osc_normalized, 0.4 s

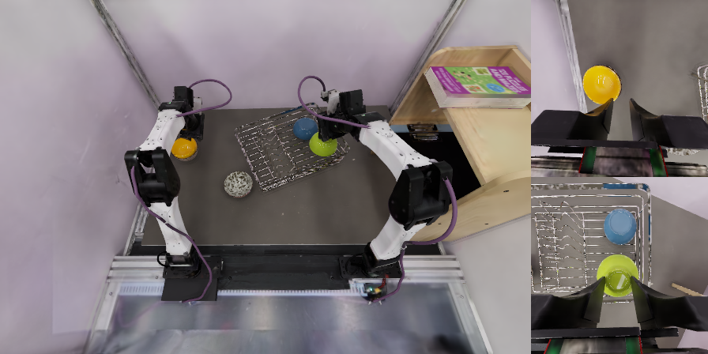R 462 -186 180, 65 27 -71, 38 -92 0, 51. L 489 340 137, 48 15 -86, 0 -98 -17, 31. Camera -111 19 854, 49 3 -87, 0 -100 -4

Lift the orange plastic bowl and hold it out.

[0.048, 0.002, -0.208, -0.047, 0.038, 0.000, 0.23, 0.039, 0.052, -0.198, 0.074, 0.060, -0.004, 0.29]
